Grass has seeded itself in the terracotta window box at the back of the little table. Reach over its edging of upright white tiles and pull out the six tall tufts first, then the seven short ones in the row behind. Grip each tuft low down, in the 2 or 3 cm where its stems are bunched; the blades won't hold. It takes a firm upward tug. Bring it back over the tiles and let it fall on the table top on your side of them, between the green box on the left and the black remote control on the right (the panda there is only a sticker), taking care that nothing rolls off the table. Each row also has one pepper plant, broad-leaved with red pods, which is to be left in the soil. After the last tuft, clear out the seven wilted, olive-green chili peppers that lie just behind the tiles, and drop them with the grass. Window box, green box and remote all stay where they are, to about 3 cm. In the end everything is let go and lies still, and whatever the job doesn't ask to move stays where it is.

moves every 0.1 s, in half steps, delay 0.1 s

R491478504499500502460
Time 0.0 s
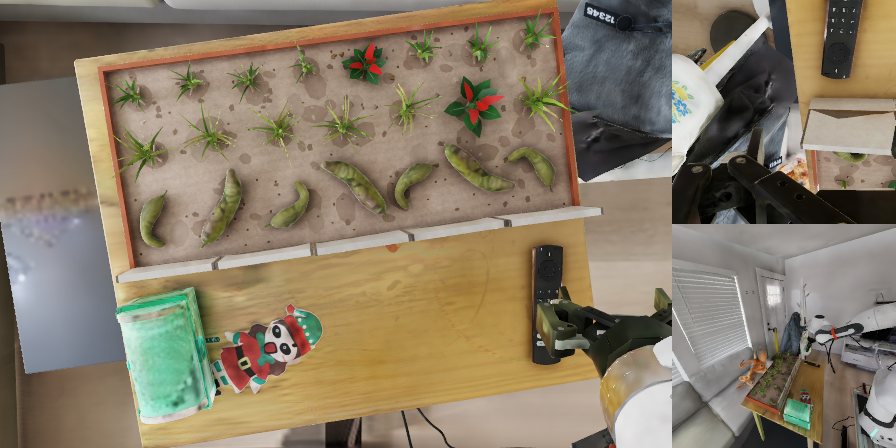C594 R576655223523594526403524500088e526573093

R483458506499498502460
R457422514497498505460
R435392520496496507462
R412378527496494511473
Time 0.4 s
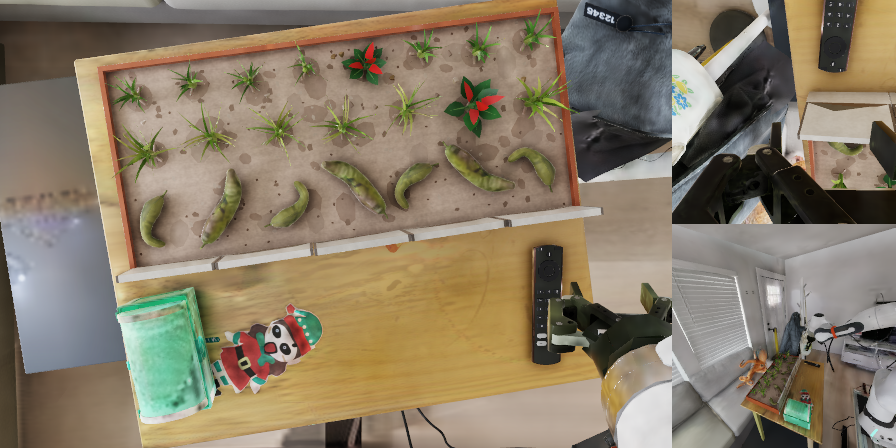C594 R573650225522594526403523499059e526573093

R398374531495494513483
R390386533494494515493
R387396538492494514500
R396416539492496514500
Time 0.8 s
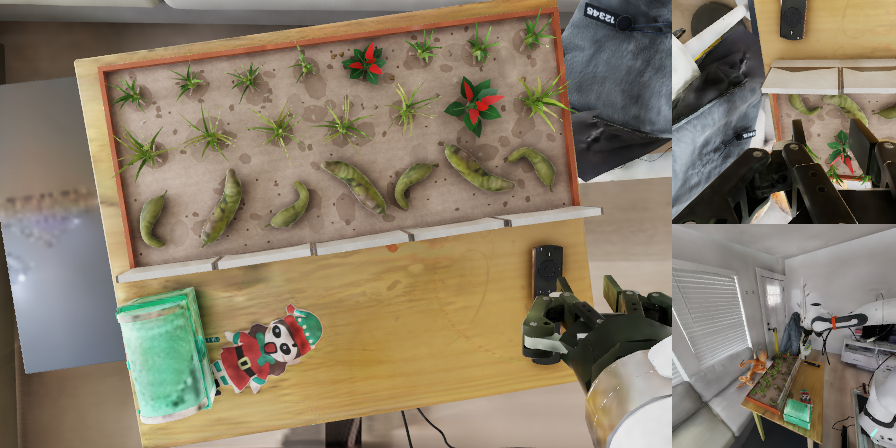C594 R561635228517595525402519495037e525573093

R406432542493496512500
R415444543493498512500
R444462532492500509500
R442464531492500509500
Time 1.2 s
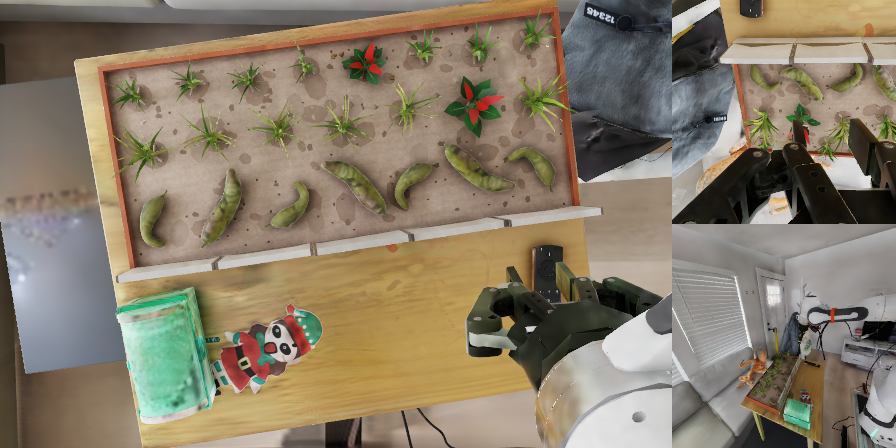C594 R544623233511597524401513491036e525573098

R435462532492500509500
R421456535494498510500
R437462528495498509500
R434462529495498509500
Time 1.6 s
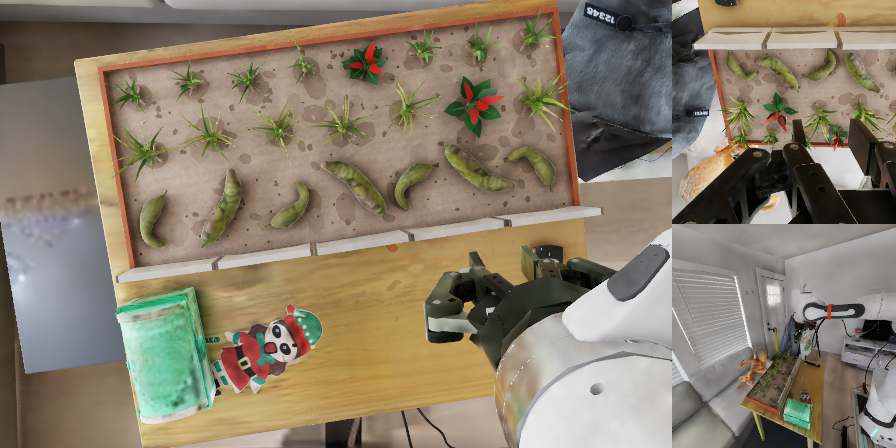C594 R536619236507597522401510490036e525573103

R432462529493500508500
R420460534492500509500
R434468529495500509500
R433468531495500509500
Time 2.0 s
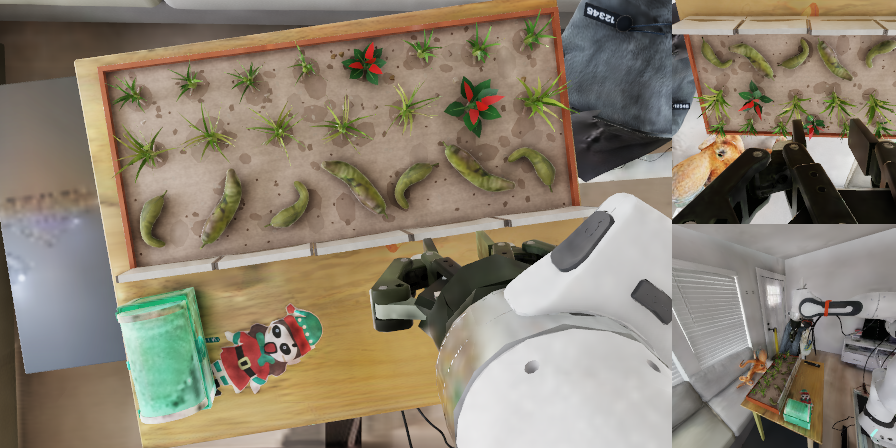C594 R526614239504598521401507488036e524573108

R437470528496500507500
R435468527494500506500
R439470525494500506500
R453474521494500506500
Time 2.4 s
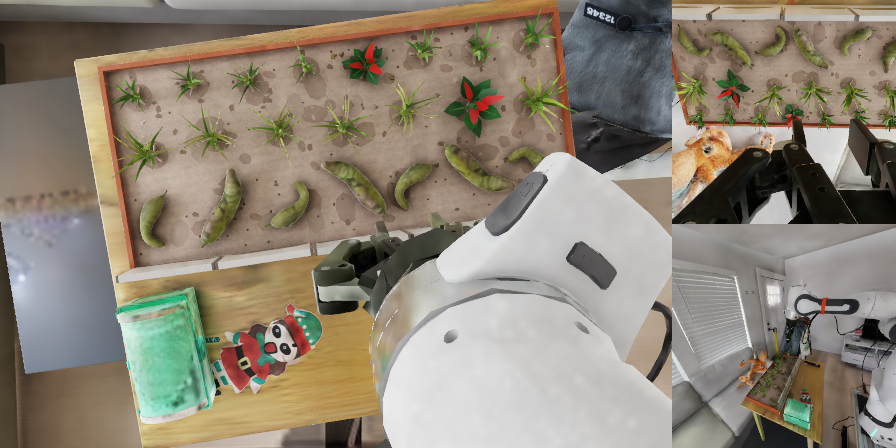C594 R516611243501598519401504486036e523574114

R461478519496500507500
R468482516497502505500
R471482513
R471484511
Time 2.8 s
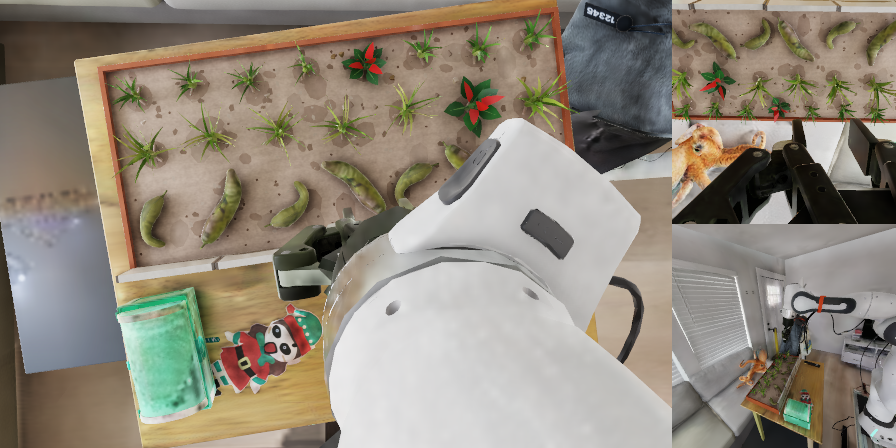C594 R511609246499598519401502485036e523575118

R473484510
R474484508496500502500
R477486507
R480486507
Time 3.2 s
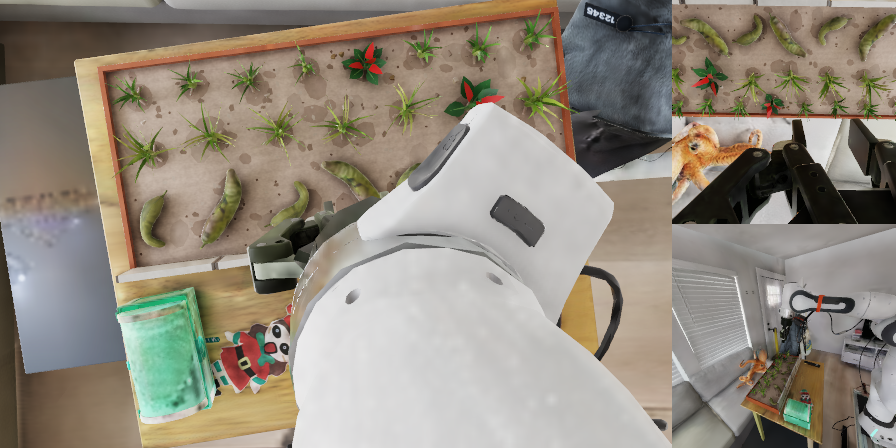C594 R508608247499598519401502485036e522575120

R485488505
R491490504
R494492503
R495492501
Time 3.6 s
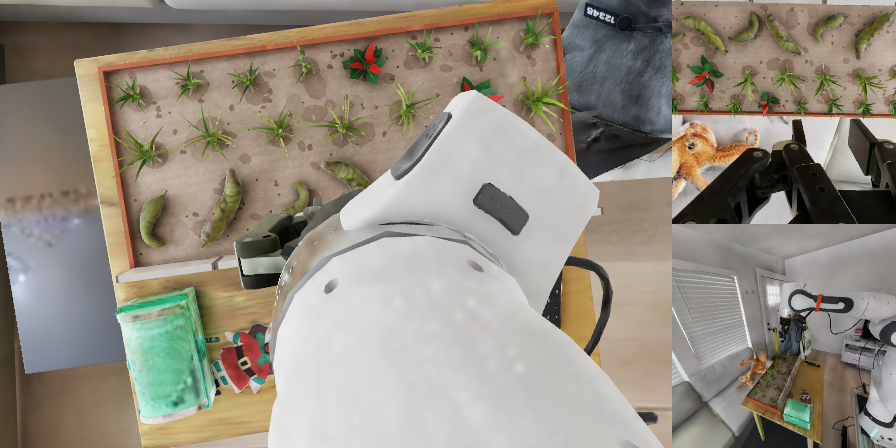C594 R506607248499598518401501484036e522575122

R495492501
R495494501
R497498501
hold
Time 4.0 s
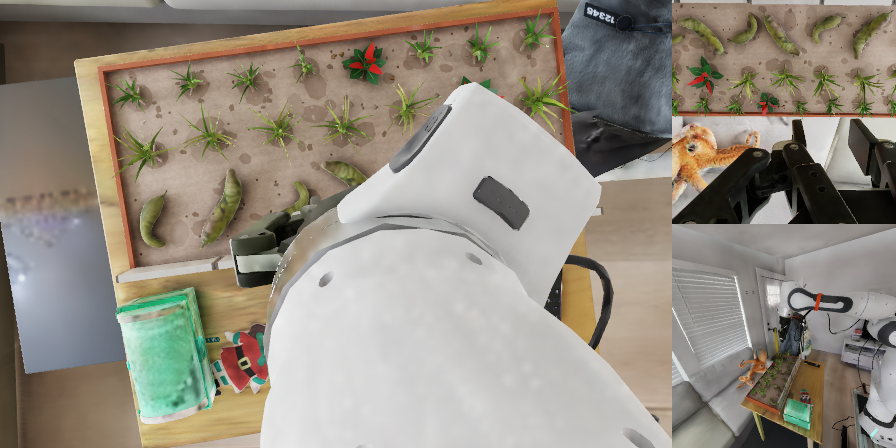C594 R506606248499598517401501485036e522576123

hold
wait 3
R486514501499500502508
R469526505499500502508
R450546510499500502507
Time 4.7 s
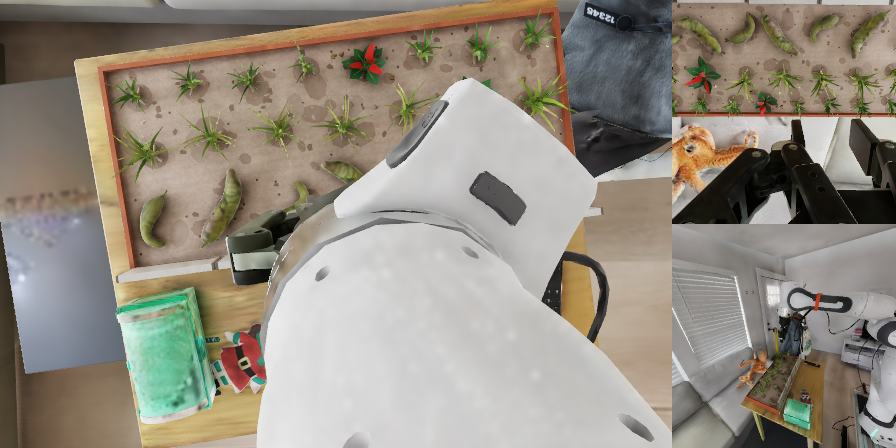C594 R505606248498599517401500485041e521576124

R436562514498500499500
R434566517
R434568522501502498500
R438568522
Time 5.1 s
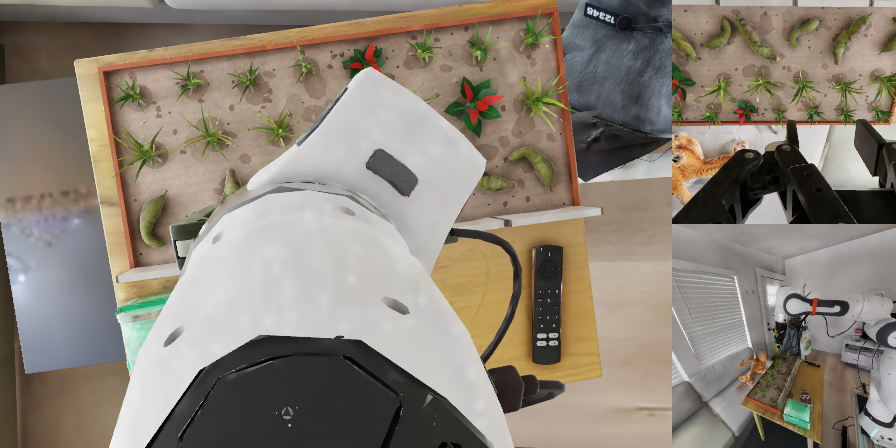C594 R495614249497599513401499485044e520577126

R443566522502502497500
R443568522
R442570524501500494500
R445570523501500494500
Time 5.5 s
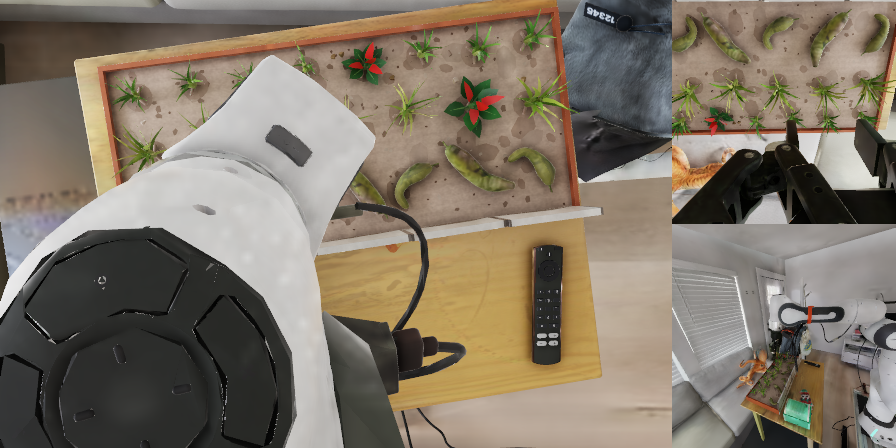C594 R486622250496599511401497486044e518578129

R444572525501500494500
R444572525503500495500
R446570524503500495500
R446572524503500495500
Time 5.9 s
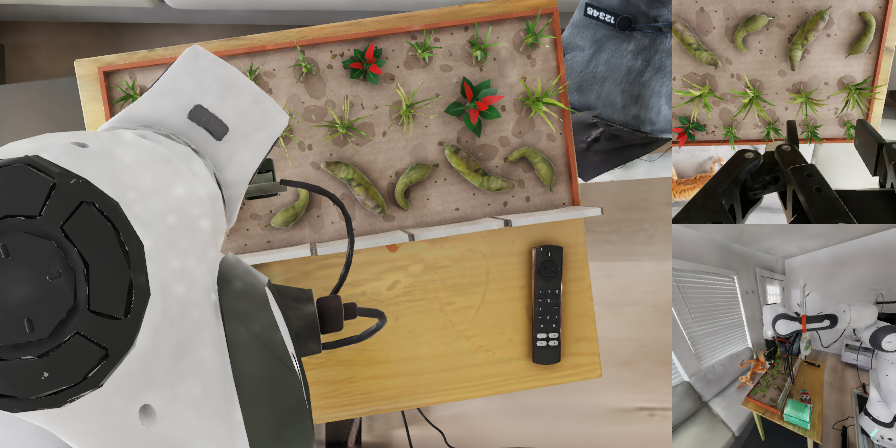C594 R474633253496600508401497486044e516580134

R446574524503500495500
R449572523504500493500
R454572524504500493500
R459568522504500493500
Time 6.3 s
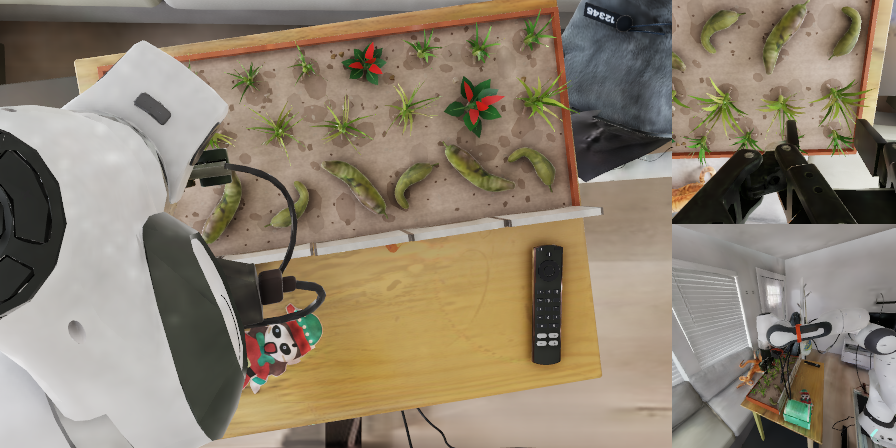C594 R465644254497600506401497487044e513583139

R466558522505500496500
R472548521505500496500
R482536519506500497500
R486528520507500495500
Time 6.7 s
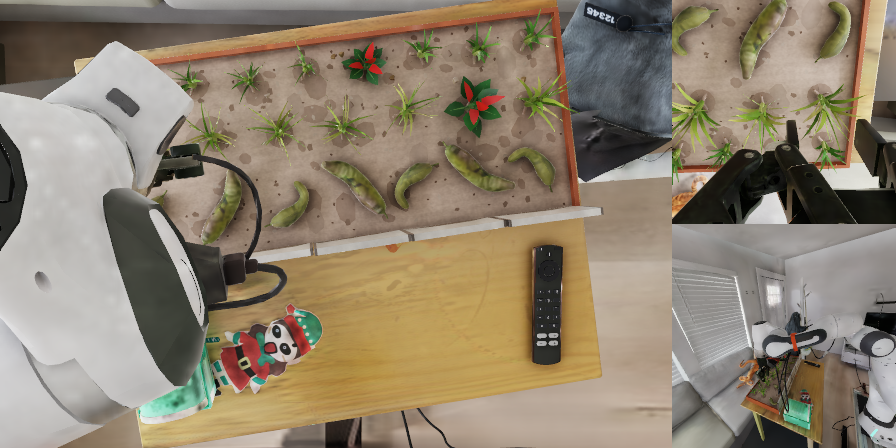C594 R459653255497600504401498487044e511586143

R490522517507500495500
R491520516507498495500
R491520516506498497500
R493520517506498497500
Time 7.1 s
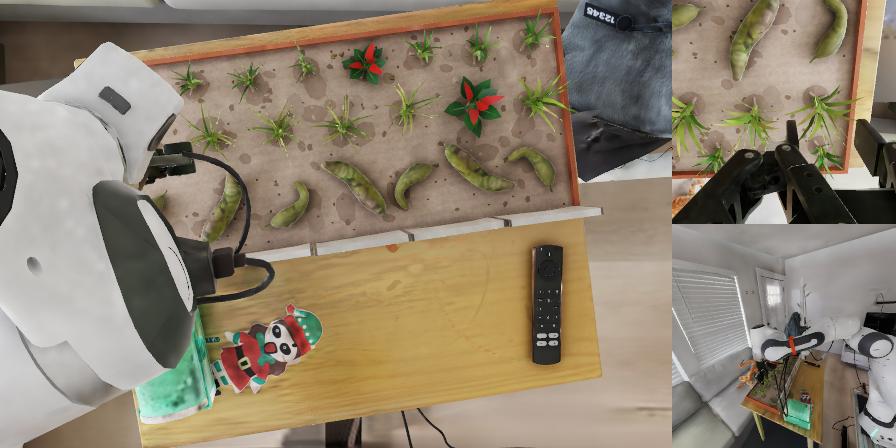C594 R457657256498600504401498488044e510587144

R493520517506498497500
R493520517506498497500
R495514516509498496500
R498508515509500496500
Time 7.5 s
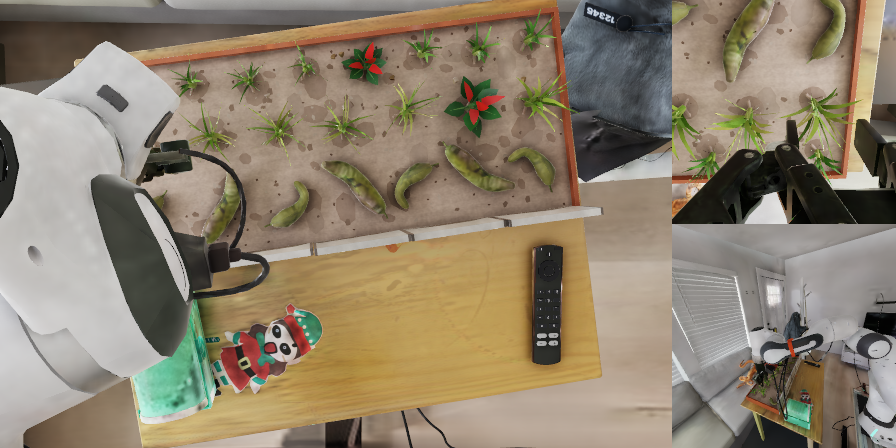C594 R456659256497600503401498487044e509587145

R500504512509500496500
R503502511507498495500
R503502511507498495500
R503502511506498497500
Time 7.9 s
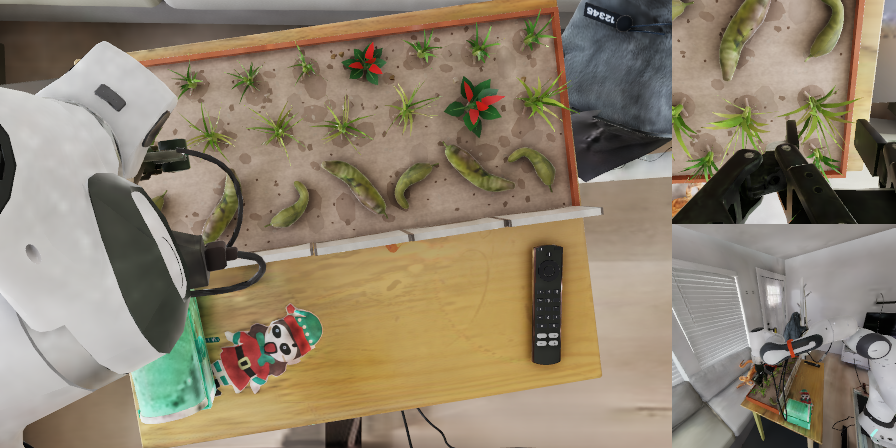C594 R456660257498600504401498488044e509588145

R500502507506498497500
R501504503
R503504499
R502502497
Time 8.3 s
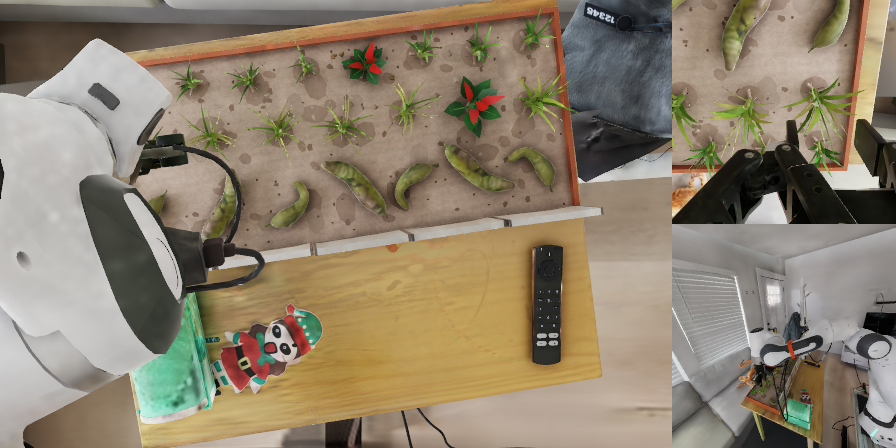C594 R456660258499600507401500487044e509588145

R502500497
R502498497
R502496497
R502496497
R502496497
R502496497
R504498498
R502498497
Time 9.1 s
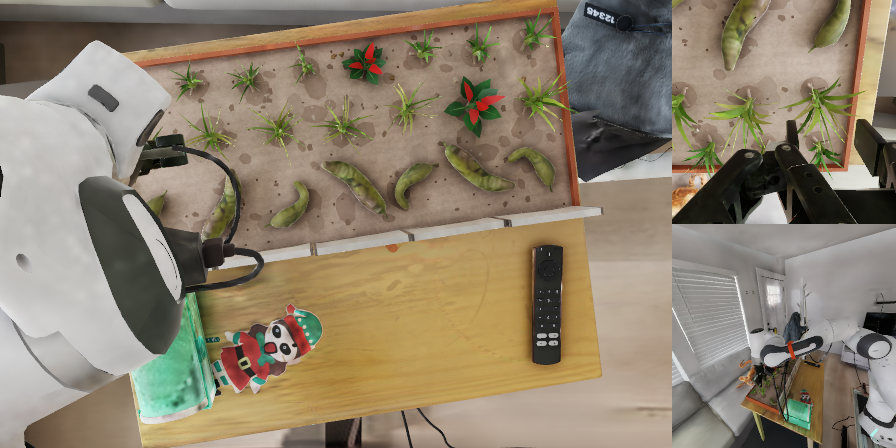C594 R456660258499600507401500487044e509588145

hold
hold
hold
hold
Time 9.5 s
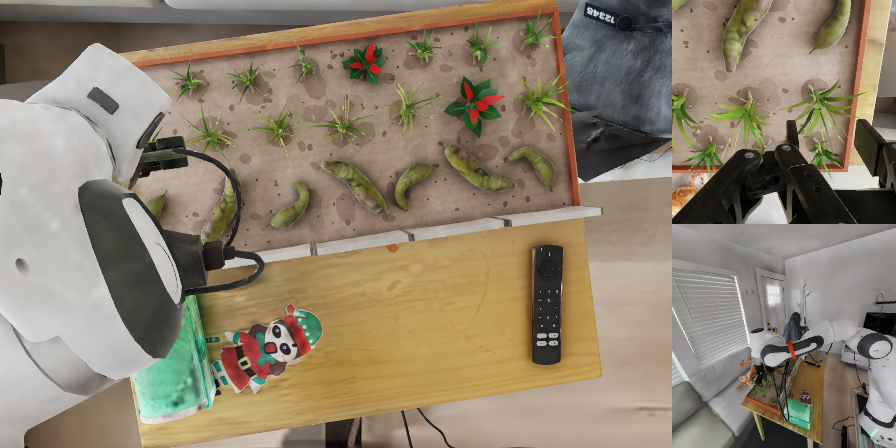C594 R456660258500600507401500487044e509587145

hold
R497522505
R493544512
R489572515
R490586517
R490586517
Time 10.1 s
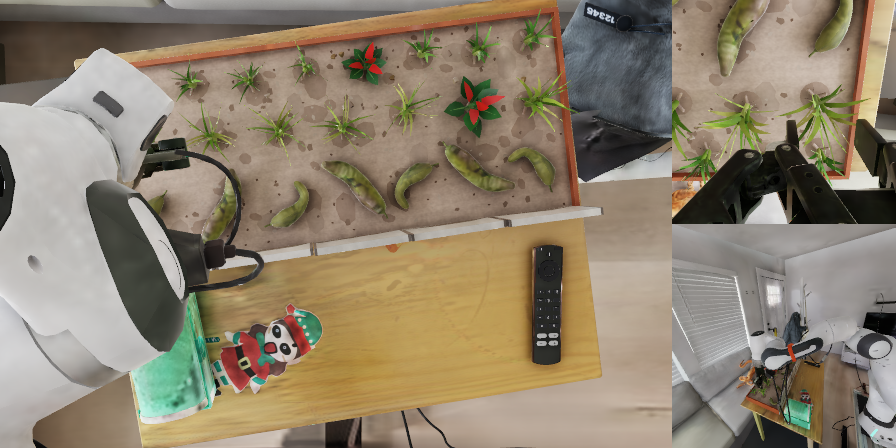C594 R455665258499600507401500487044e509588145

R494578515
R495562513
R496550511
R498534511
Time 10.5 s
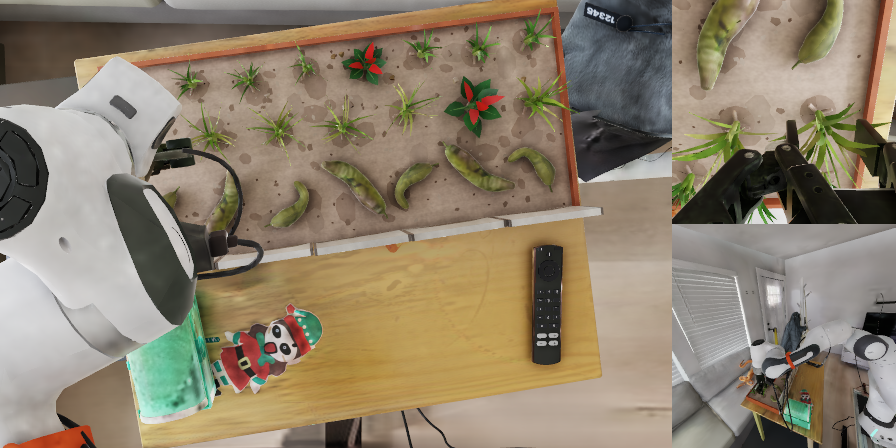C594 R454676259499600507401500487044e508589148

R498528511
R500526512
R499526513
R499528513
